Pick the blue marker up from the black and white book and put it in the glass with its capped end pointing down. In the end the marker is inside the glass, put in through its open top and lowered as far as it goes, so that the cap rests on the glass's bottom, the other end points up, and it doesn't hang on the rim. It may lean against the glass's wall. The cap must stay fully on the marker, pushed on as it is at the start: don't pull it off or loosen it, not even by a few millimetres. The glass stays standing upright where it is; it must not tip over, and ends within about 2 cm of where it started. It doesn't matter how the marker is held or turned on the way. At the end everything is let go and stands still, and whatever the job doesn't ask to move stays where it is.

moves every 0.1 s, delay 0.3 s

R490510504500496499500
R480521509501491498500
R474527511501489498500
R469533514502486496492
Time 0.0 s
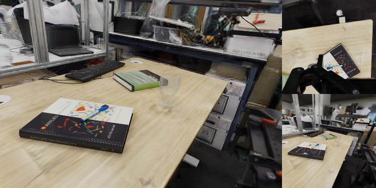C525 R536464334497600495436494423087e659398325

R467535516502484496492
R465533516502482496493
R463530515502481496500
R462529515502481495500
R464525514502482496500
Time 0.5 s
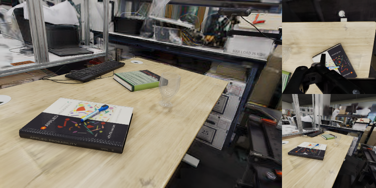C525 R529475338500600496447497415080e649395328

R464526514502481496493
R463527514502480496493
R467523512502482496493
R466525512502481496495
R464526512502480496500
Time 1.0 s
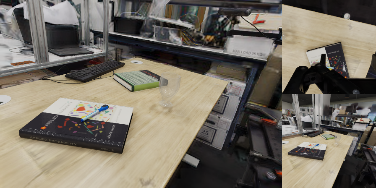C525 R518487343506600499468501405076e632394334

R468522511502483496500
R467525511501482496500
R466527512502480496500
R470522510501482497500
R468525511502481496493
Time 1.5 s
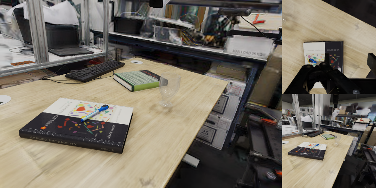C525 R507499347512599503491504400068e616397340

R466527511502480496493
R470522510502483497493
R468525510501482496500
R467528511501480496500
R470523510501483497500
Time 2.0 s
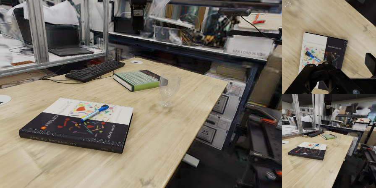C525 R498510351516598508514505401061e602402345

R469526510502482496492
R467529511502481496492
R471524510502483497493
R470528510501482496500
R469530512502481496500
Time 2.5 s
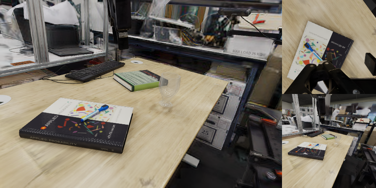C525 R491519355518598512533505406057e592408348

R471526511502483497500
R470530512502482496493
R469532512502481496493
R471529512502482496493
R471533512502483496495
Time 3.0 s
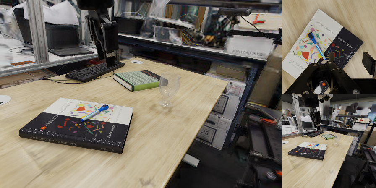C525 R482532358519596518555505416053e580418351

R471535513502482496500
R472534513502483496500
R472538512502483496500
R473539512503483497500
R474538511503484497500
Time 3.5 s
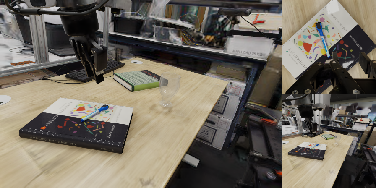C525 R474545361519595523572502431042e571429353

R478530509502487498500
R481525507502490499493
R484520507502492500493
R487516506502494500493
R489513505502495500500
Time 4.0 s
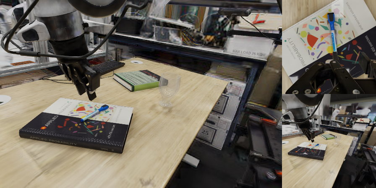C525 R469558363519594527582500443042e564440353

R490511505501495500500
R490509505501496500500
R490508505502496500500
R490508505502496500500
R491508505502496500500
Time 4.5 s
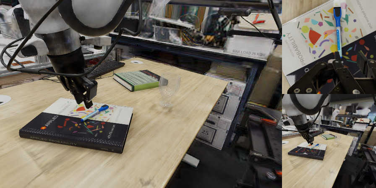C525 R467565364519594528585499447035e562446353

R491507504502497500500
R492504505502497501500
R492501505502498501500
R493499504
R493498504
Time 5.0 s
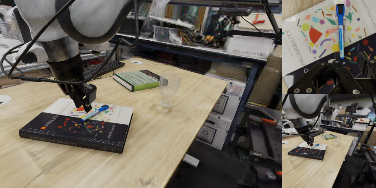C525 R466568364519594529586499449035e561449352

R493498504
R495499503
R497500502
hold
hold
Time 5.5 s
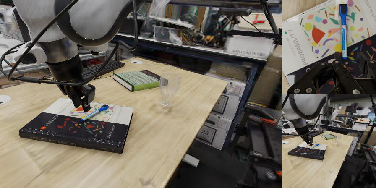C525 R465568365518594530587500450035e560450352

hold
hold
hold
hold
hold
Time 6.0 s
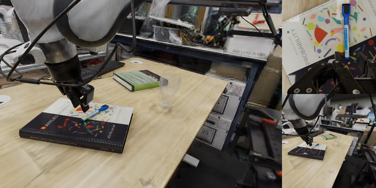C525 R464568365517593531587500451035e560451352

hold
R503507501500499499500
R504514501
R504519501499498500500
R503518501
R501517500
R501514500
R500512500
R500512500
R500510500
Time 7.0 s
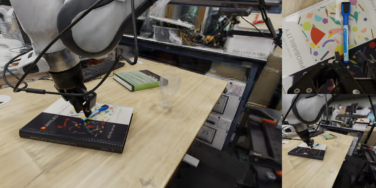C525 R466574366518593531588499452035e559453352

R500510500
R500511500
R499509499
R499507499
R498505499
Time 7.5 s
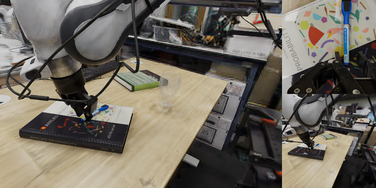C525 R467577366518593531588499452035e559454352

R498503500
R498502500
R498502500
R499502499
R500502499
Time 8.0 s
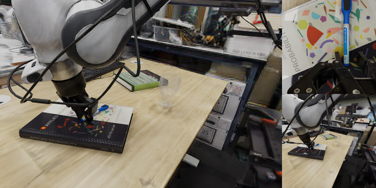C525 R467578366518593531588499453035e559455352

R501502499
R502501500
R502500500
R502500500
R502499500
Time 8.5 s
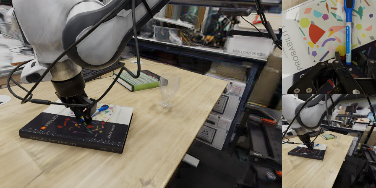C525 R466579366517594531588500453035e559455352

R502499500
R502499500
R502500500
R502500500500500500465
R502500500500500500465
R502500500500500500465
R502500500500500500480
